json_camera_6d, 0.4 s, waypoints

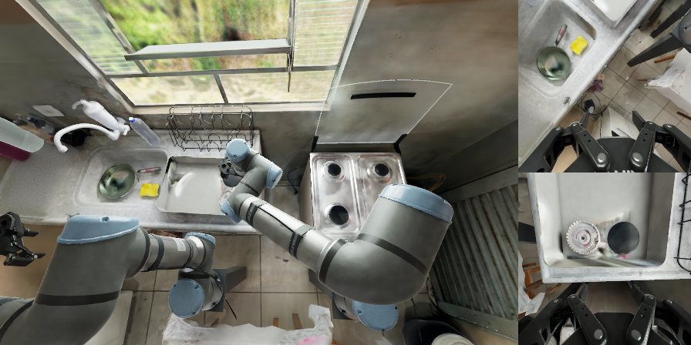R -44 40 942, 8 37 93, 7 -93 36, 87. L -769 254 723, 8 37 92, 61 71 -34, 88. Camera 1083, -8 -37 -93
{"right": {"position": [-0.044, 0.040, 0.942], "rotation": [-0.994, -0.035, 0.103, 0.071, -0.929, 0.362], "gripper": 0.087}, "left": {"position": [-0.769, 0.254, 0.723], "rotation": [0.785, -0.595, 0.172, 0.614, 0.711, -0.342], "gripper": 0.088}}

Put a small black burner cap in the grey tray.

{"right": {"position": [0.119, -0.052, 1.002], "rotation": [-0.994, -0.030, 0.102, 0.065, -0.930, 0.363], "gripper": 0.088}, "left": {"position": [-0.769, 0.254, 0.723], "rotation": [0.785, -0.596, 0.172, 0.615, 0.711, -0.342], "gripper": 0.088}}
